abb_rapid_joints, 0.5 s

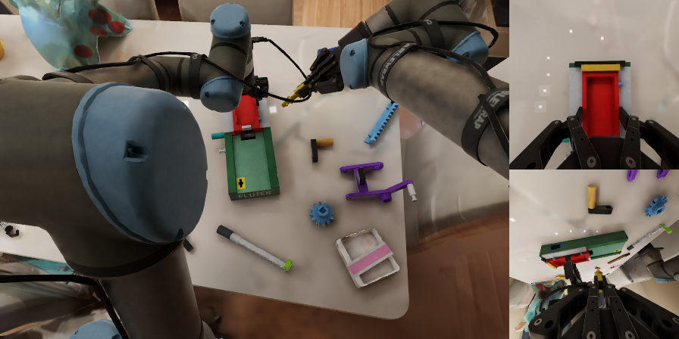R joints -67 -117 -89 -59 141 108, 576 24 207, -28 72 -64, -96 -21 18, 11. L joints -89 -115 -102 -44 93 -14, 637 189 65, 18 5 -98, 26 -97 0, 70. Camera 84 12 758, 45 15 -88, 16 -98 -8
T_ROB_R: MoveAbsJ [-66.7,-117.4,-89.5,-58.7,141.4,108.1], vmax, fine, tool0;
T_ROB_R: g_MoveTo 10.6;
T_ROB_L: MoveAbsJ [-89.1,-115.5,-102.0,-43.5,93.2,-14.1], vmax, fine, tool0;
T_ROB_L: g_MoveTo 70.4;

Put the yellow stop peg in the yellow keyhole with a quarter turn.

T_ROB_R: g_MoveTo 0.1;
T_ROB_L: g_MoveTo 85.6;
